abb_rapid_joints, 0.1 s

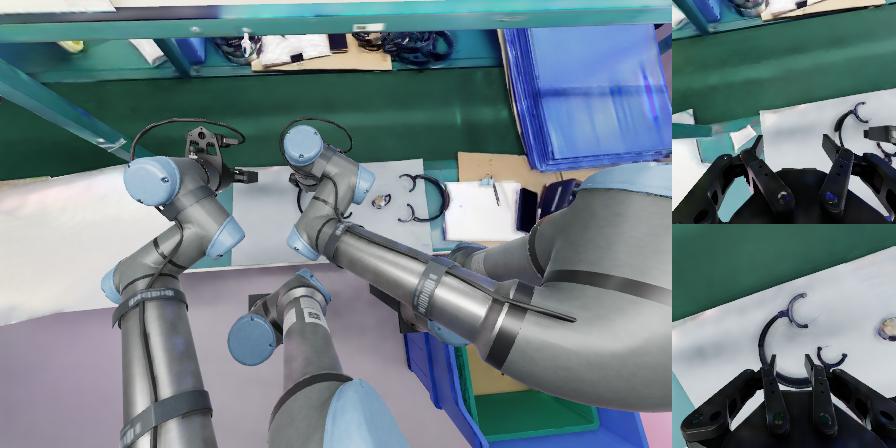R joints -35 -102 -115 -53 88 72, 402 85 91, 3 -1 -100, -31 -95 1, 46. L joints -55 -72 -137 -42 72 41, 439 298 184, 43 -7 -90, -18 -98 -1, 88. Camera 166 53 799, 17 -4 -98, -7 -100 3
T_ROB_R: MoveAbsJ [-34.5,-101.9,-114.6,-53.0,88.1,72.2], vmax, fine, tool0;
T_ROB_R: g_MoveTo 45.6;
T_ROB_L: MoveAbsJ [-54.8,-71.9,-136.7,-42.4,72.3,41.5], vmax, fine, tool0;
T_ROB_L: g_MoveTo 87.6;

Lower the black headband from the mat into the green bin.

T_ROB_R: MoveAbsJ [-33.2,-106.6,-108.2,-55.1,89.9,66.3], vmax, fine, tool0;
